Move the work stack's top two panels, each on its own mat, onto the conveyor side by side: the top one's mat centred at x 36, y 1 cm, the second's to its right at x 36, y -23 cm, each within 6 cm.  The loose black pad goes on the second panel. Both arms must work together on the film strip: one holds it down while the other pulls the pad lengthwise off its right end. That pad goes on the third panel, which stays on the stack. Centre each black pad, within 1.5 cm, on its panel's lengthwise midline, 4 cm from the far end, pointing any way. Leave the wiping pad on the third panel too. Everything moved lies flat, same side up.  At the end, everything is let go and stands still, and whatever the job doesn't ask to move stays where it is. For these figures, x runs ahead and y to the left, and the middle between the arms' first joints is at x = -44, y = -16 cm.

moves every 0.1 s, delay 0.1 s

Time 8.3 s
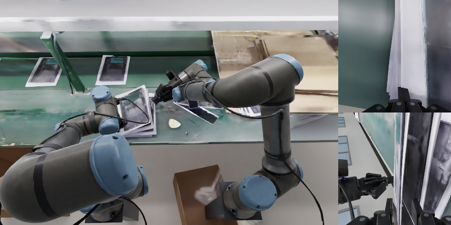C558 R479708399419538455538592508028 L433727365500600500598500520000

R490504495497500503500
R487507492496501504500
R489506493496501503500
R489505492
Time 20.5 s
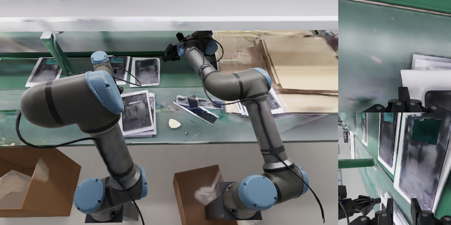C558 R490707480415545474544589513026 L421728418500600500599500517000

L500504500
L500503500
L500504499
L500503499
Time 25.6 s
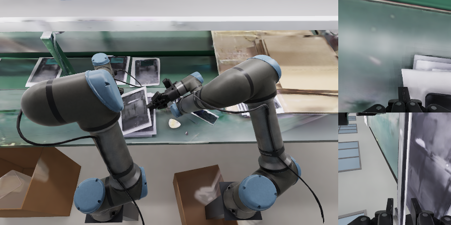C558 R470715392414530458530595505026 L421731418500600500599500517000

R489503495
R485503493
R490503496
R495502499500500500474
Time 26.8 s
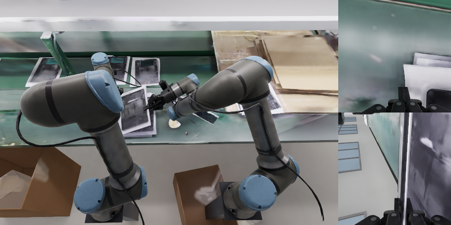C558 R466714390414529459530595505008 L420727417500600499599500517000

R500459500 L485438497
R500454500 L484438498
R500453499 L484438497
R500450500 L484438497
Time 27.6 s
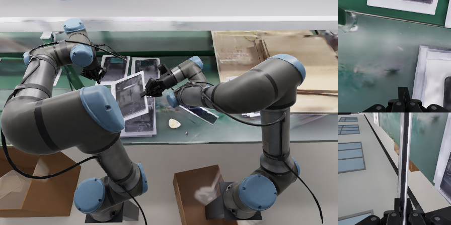C558 R466685390414529459530595504008 L410687415500600500599500517000

hold
R500500503
R500502510
R501506522501501499492
R503510534
R505513545501502498492
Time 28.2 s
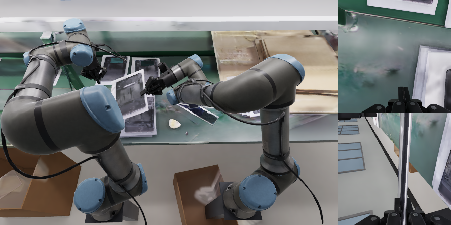C558 R466686395414530459531595505008 L410687415500600500599500517000

R507515553501503498492
R511517560501503498492
R516520565502503498492
R522522569502503498492
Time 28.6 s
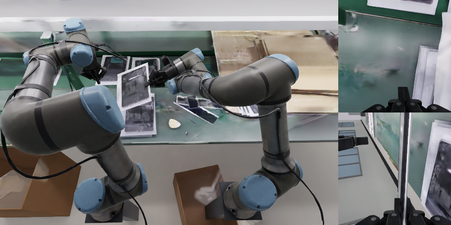C558 R469691414413533462533594505008 L410687415500600500599500517000

R528524571501503498492
R534524571500503498492
R539524569500503498492
R545525566501503498492
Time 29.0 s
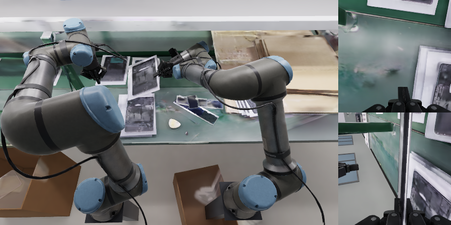C558 R480699439413535466536593505008 L410687416500600500599500517000

R549525561
R554523556500502500492
R555521549
R557520543499503500492
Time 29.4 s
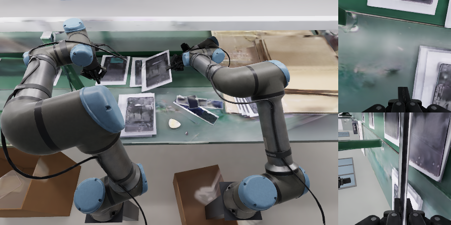C558 R499708459412536468537593504008 L410687416500600500599500517000

R556519536
R555517530499502501492
R551514524499501502492
R546512518
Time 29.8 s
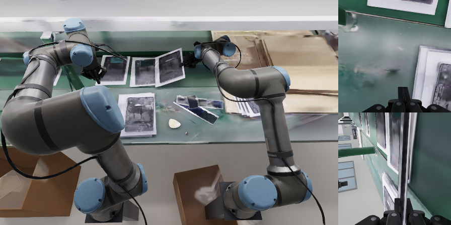C558 R519714471412536470537593502008 L410687416500600500599500517000

R540510513499501502492
R533508510
R525506507
R515503504500501501492
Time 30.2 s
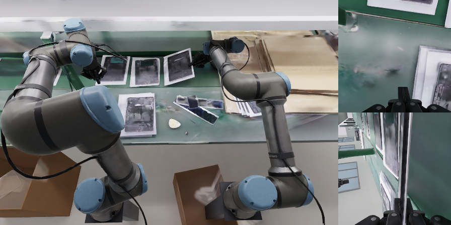C558 R532717476410533470535594501008 L410687416500600500599500517000

R507502501
R503501500
hold
hold
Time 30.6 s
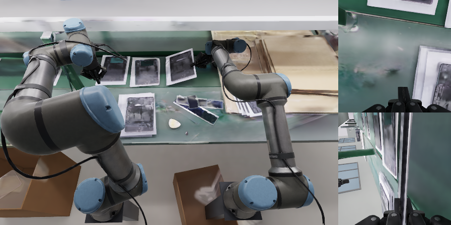C558 R535718476410533471534594501008 L410687416500600500599500517000

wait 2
R501504501
R500510501
R501516501501500499518
R502519500502500498518
R502519499503500497518
R504516500505499496508
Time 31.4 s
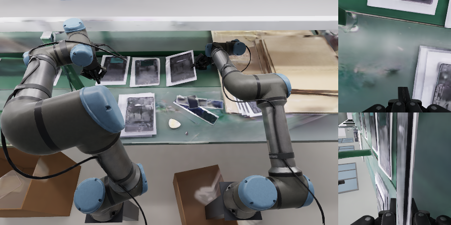C558 R536723476410534472535594502022 L410687416500600500599500517000

R506514501506499495500
R507515501507498494500
R507516501507499494500
R505509501505499496500
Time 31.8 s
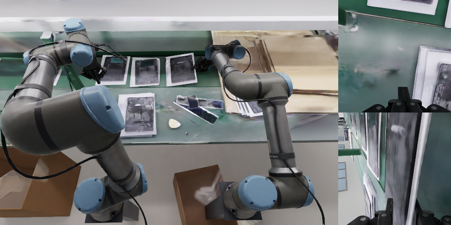C558 R538728476413542473541591510027 L410687416500600500599500517000

R508503502
R511498504
R516498506
R516501506
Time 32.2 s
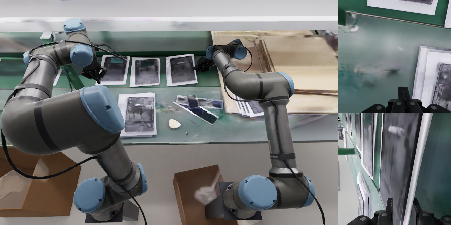C558 R541729477415545474543589513027 L410687416500600500599500517000

R516501506
R516501505
R514501504
R511480503500500500523
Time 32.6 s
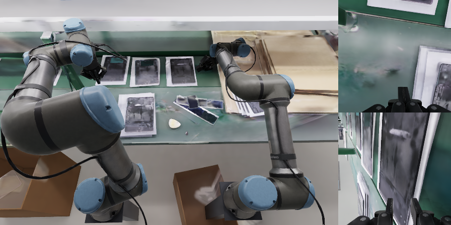C558 R547728479414545474543589513027 L410687416500600500599500517000

R507460503500500500523
R506443502500500500540
R505440502500500500529
R504462501500500499520
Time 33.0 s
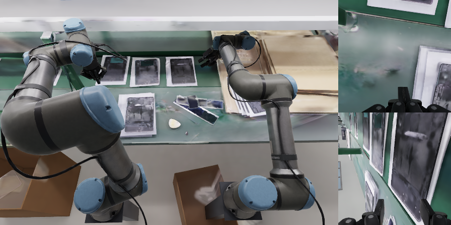C558 R549714480414545474543589512057 L410687416500600500599500517000

R502483501500500499506
hold
hold
hold
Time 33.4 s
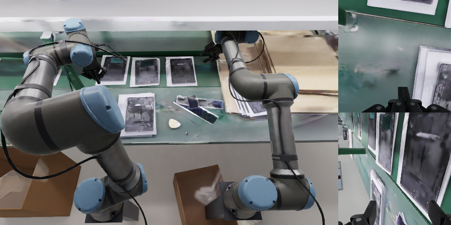C558 R550707480415545474544589513070 L410687416500600500599500517000

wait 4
R498502498
R494504495500498498500
R488507489500497494500
R482508483500495491500
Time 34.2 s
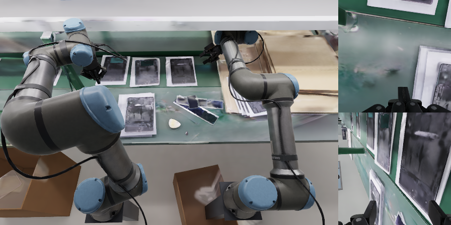C558 R550708480415546474544589512070 L410687416500600500599500517000

R477511477500495488500
R475515472501494485500
R473517468502494482500
R474519463503494480500
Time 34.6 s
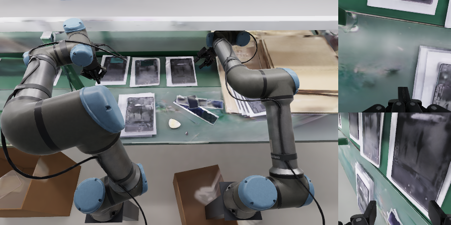C558 R541714471426559468558580516070 L410687416500600500599500517000

R475520460503495479500
R478521457505496478500
R481520456507498477500
R485519455510499477500
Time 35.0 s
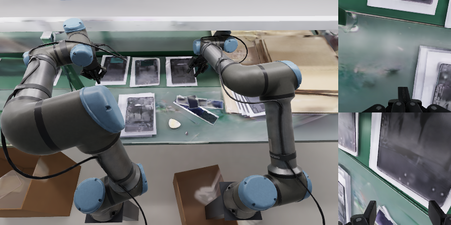C558 R533721459444575466574564521070 L410687416500600500599500517000

R489517455512501478500
R494515456513502480500
R499512456514504482500
R503509458515506483500
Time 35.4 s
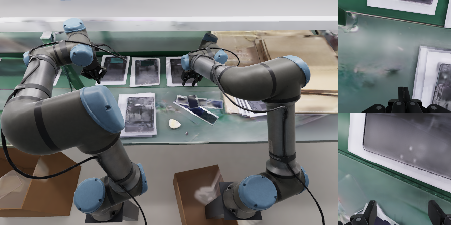C558 R529729441470593478590535527070 L410687416500600500599500517000

R506506460516507485500
R508503464516507488500
R511500467516506490500
R512499471515506492500
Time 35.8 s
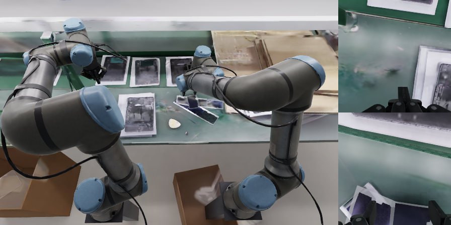C558 R531732427488599498596512524070 L410687416500600500599500517000

R512498475513506494500
R510497479510506497500
R508497484508504498500
R505497490505502499500
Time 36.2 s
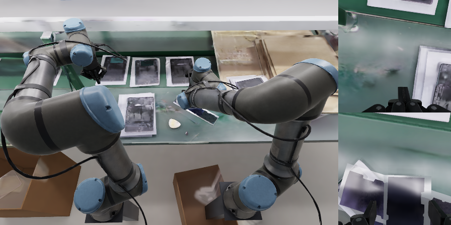C558 R534731418496599514598502517070 L410687416500600500599500517000

R502499496
hold
hold
hold
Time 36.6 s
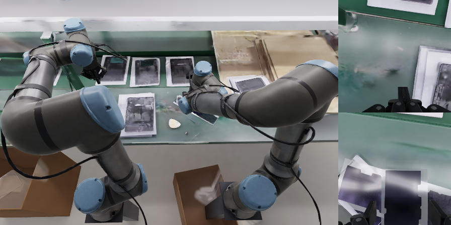C558 R535731417497599517599500516070 L410687416500600500599500517000

hold
R499500500
R500501501
R500502501
R500503502
R500503502
R501503502
R501502503
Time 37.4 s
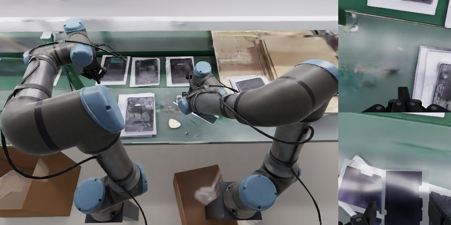C558 R535732417497599517599500517070 L410687416500600500599500517000

R501502503
R500502503
R500502502
R500502502
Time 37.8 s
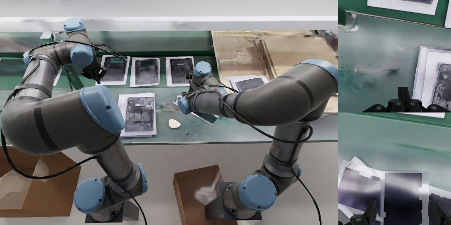C558 R535733418497599517599500517070 L410687416500600500599500517000

R501502502
R501503502
R501503502
R500503502
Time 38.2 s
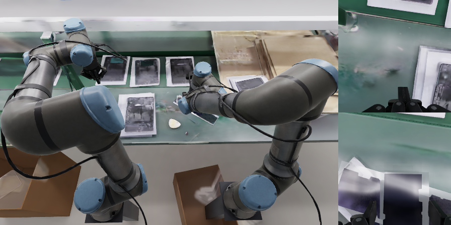C558 R535733418497599517599500517070 L410687416500600500599500517000

R500503502
R500502502
R501502501
R501501501
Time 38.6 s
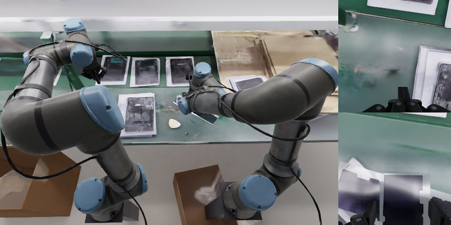C558 R535734418497599517599500517070 L410687416500600500599500517000

R501502501
R501503500
R501503500
R501503500
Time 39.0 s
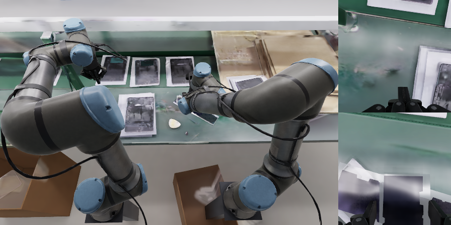C558 R535735419497598517599500517070 L410687416500600500599500517000

R501503500
R501503500
R501503500
R501504500
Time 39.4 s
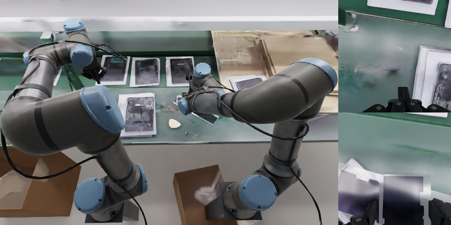C558 R535735419497598517599500517070 L410687416500600500599500517000

R501504500
R501503500
R500500500
hold
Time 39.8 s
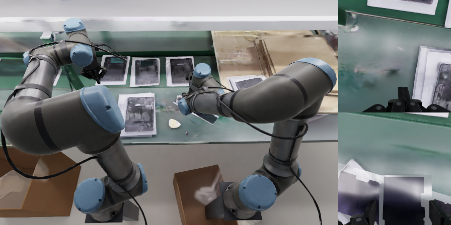C558 R535736419497598517599500517070 L410687416500600500599500517000

R500499500
hold
R500497500
R500495500
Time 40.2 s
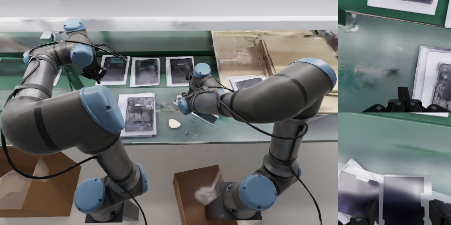C558 R535736419497599517599500517070 L410687416500600500599500517000

R500495501501500500460
R500496501501500500460
R500498501501500500460
R500499500500500500460
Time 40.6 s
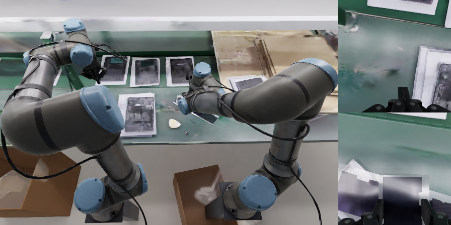C558 R535734419497598518599500517052 L410687416500600500599500517000

R500500500500500500460
R500500500500500500460
R500496500
R500492500
R500484500
